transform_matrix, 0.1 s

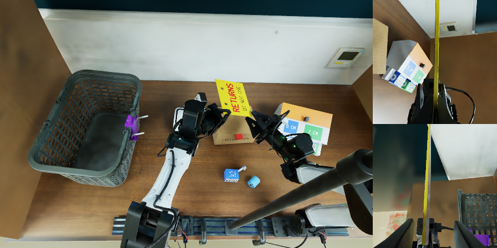R 339 -58 276, 72 68 17, 0 25 -97, 38. L 329 43 314, 59 -77 -24, 3 -28 96, 3. Camera -119 211 940, 54 -3 -84, 0 -100 4
right matrix: 0.697 -0.002 0.717 0.339 -0.695 0.245 0.676 -0.058 -0.177 -0.969 0.170 0.276; gripper: 0.038
left matrix: 0.805 0.029 0.593 0.329 0.576 -0.279 -0.768 0.043 0.143 0.960 -0.242 0.314; gripper: 0.003

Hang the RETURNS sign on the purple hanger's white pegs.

right matrix: 0.693 0.001 0.721 0.315 -0.698 0.248 0.671 -0.084 -0.178 -0.969 0.173 0.270
left matrix: 0.811 0.049 0.583 0.327 0.572 -0.276 -0.773 0.042 0.123 0.960 -0.252 0.307; gripper: 0.000
